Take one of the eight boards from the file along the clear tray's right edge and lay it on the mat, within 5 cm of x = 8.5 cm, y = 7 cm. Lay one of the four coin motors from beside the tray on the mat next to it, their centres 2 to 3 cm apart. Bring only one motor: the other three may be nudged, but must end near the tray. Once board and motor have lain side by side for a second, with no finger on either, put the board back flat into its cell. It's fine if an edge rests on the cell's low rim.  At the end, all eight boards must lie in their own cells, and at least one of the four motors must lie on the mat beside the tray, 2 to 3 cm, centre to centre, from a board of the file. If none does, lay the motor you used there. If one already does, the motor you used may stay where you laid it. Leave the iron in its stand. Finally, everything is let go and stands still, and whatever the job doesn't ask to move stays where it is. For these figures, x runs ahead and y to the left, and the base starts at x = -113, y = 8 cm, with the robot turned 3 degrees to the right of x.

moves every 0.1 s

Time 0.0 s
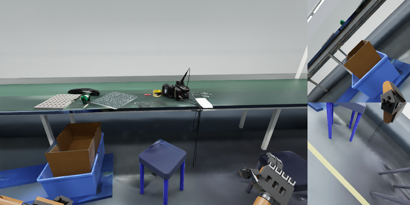C523 R633666396486571569401494487150e632636287 L375695373473538588596507527151e360640280 E500523

R496486508496494497460
R491472515492489493460
R491467517493487492460
R491468517493487493460
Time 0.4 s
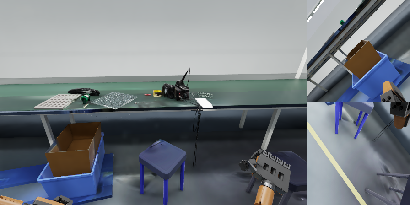C523 R629656402484580557404501471071e643634287 L375695373473538588596507527151e360640280 E500523

R492468516492488493464
R491467517492487493464
R491466518492487493500
R492467517493488493500
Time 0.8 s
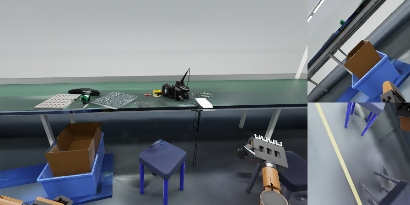C523 R625642409484589542412507453035e655629291 L375695373473538588596507527151e360640280 E500523

R491466518493488493500
R491466518492487493500
R491465518492487493500
R491465518492488493500
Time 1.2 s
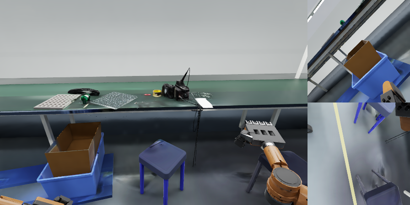C523 R621629417488596527424509436034e663622299 L375695373473538588596507527151e360640280 E500523

R490466518493488494500
R490465518493487494500
R491466517492488493500
R491465518492488493500
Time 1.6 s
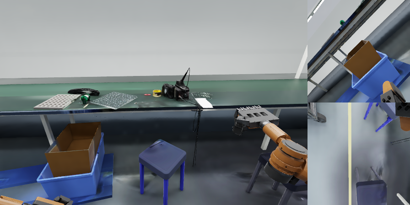C523 R617615424496599512439507421034e666611312 L375695373473538588596507527151e360640280 E500523

R490464518493487494500
R490465518493488493500
R491465518493488493500
R491464519492487493500
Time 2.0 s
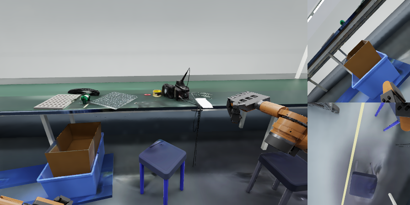C523 R612602432506600499457502410034e668595324 L375695373473538588596507527151e360640280 E500523

R495477511496494497500
R498490503
hold
hold
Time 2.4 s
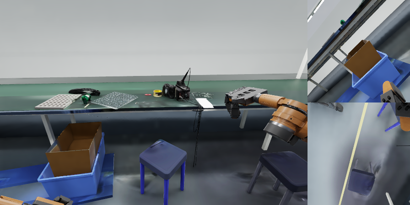C523 R612598434507600497459500409034e667589328 L375695373473538588596507527151e360640280 E500523

hold
B504500504
B508501510
B512502515
B516503518
B517503522
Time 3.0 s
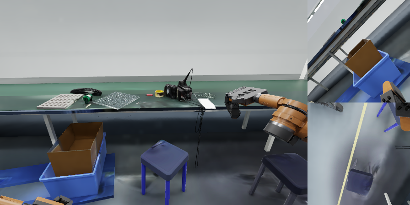C523 R611600435507600497460500408034e668592330 L376697372472538588596507528151e362643278 E500523

B518504524
B518504525
B517504525
B517504525
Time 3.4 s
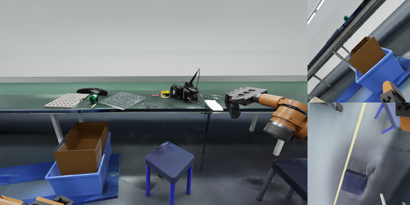C523 R610599430507600497459500409034e665591324 L373696370473538588596507527151e358642276 E500523

B517505525
B518505525
B518505526
B518504526
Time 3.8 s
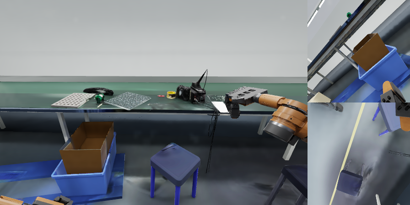C525 R613603434507600497460500408034e669595328 L377700372472538588596507528151e363646278 E500523

B518504526
B518504526
B518504526
B518504525
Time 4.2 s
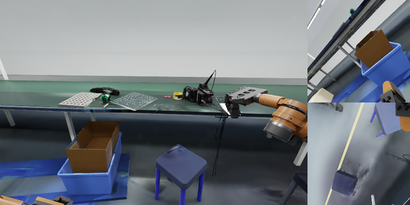C523 R609596438507600497460500408034e664587332 L373693377472538588596507527151e358638283 E500523

B517504525
B517505526
B517505525
B518505526
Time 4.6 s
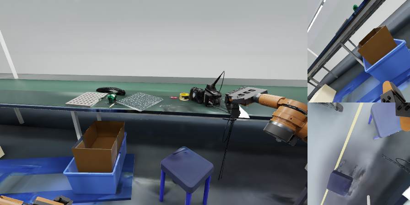C523 R612600431507600497459500409034e667592325 L375697372473538588596507526151e360643279 E500523

B518504526
B518504526
B518504526
B518504526
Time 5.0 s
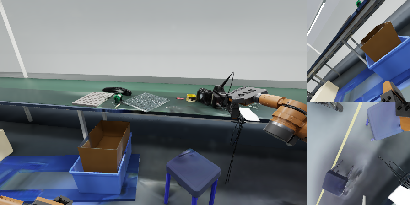C523 R618600432507600497458500409034e672591326 L381697374473538588596507526151e365643281 E500523

B518504526
B518504525
B518504526
B518504525
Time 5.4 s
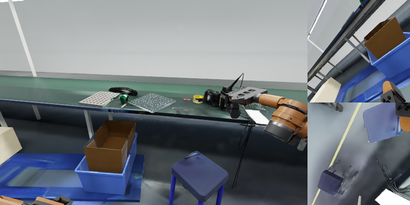C524 R613599433507600497459500409034e668591328 L377696373473538588596507527151e362642279 E500523

B518504525
B518504526
B518504526
B518504526
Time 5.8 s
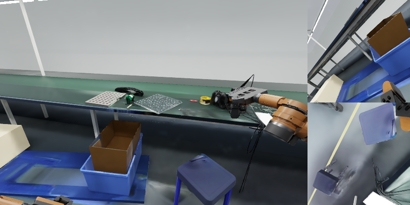C522 R609595434507600497459500409034e664587329 L373692374473538588596507527151e358638281 E500523

B517504526
B517504526
B517504526
B518504525
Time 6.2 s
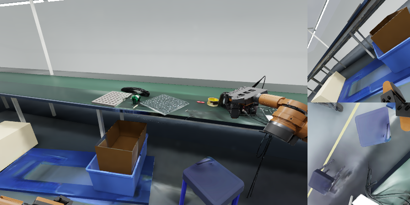C524 R612601432507600497459500409034e667592326 L376698373473538588596507526151e360643279 E500523

B518504525
B518504525
B518504525
B518504526
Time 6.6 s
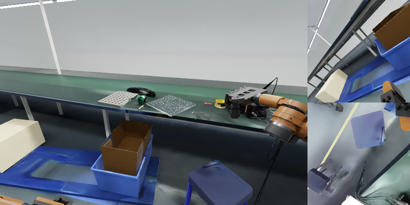C523 R610599432507600497459500409034e666591327 L374696372473538588596507527151e359642278 E500523

B518504526
B518504526
B518504526
B518504526
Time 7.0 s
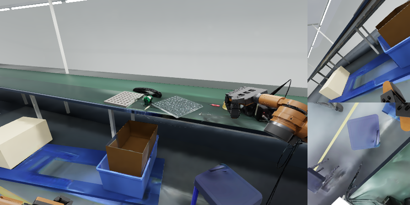C523 R611600434507600497459500409034e666591328 L375697374473538588596507527151e359642280 E500523

B518504526
B518504525
B518504525
B518504526
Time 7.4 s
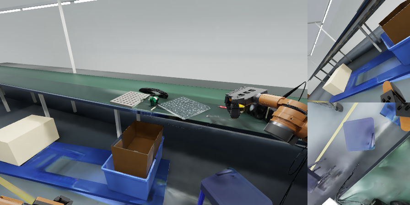C523 R611597437507600497461500408034e667588332 L375694373471538588596507528151e362640278 E500523

B518504526
B518504526
B518504526
B518503525
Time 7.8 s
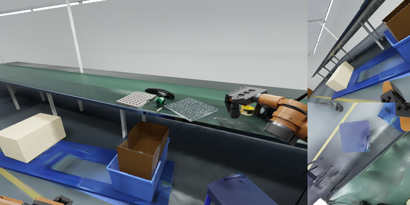C523 R612597433507600497459500409034e666588327 L375694374473538588596507526151e360639280 E500523

B518503525
B518503525
B519504525
B519504526
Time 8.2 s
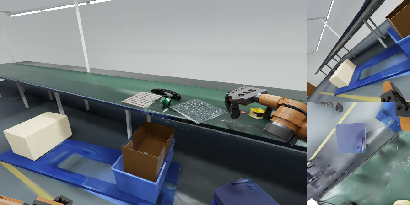C523 R613598431507600497460500408034e668590326 L376695370472538588596507527151e362641276 E500523

B519504526
B518504526
B518503526
B518503526
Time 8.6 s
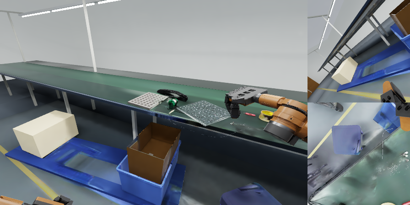C523 R611598434507600497459500409034e665590328 L374695375473538588596507526151e359641281 E500523

B518503526
B518503525
B514503520
B510502514
